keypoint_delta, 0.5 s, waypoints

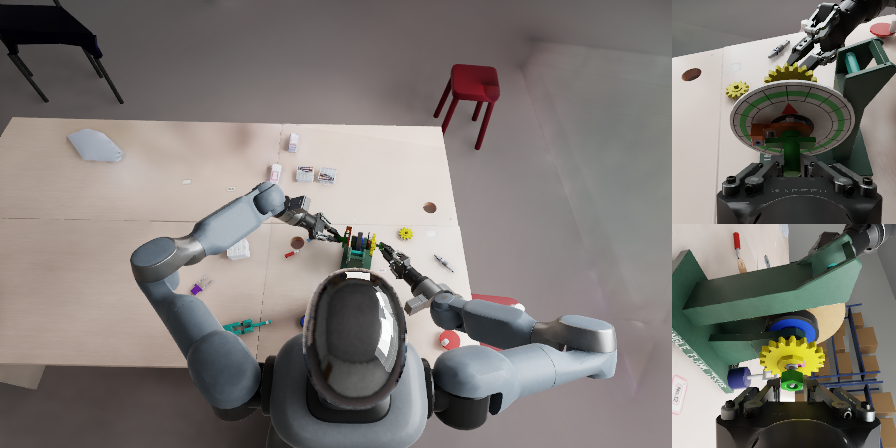R 166 1131 599, -57 17 81, 3 -97 23, 23. L 21 1130 629, 70 71 -5, -19 12 -98, 18. Camera 1247, 1 85 52, 100 -1 0

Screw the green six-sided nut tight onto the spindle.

R497470514495529474496580476 L497506476514489564506483527
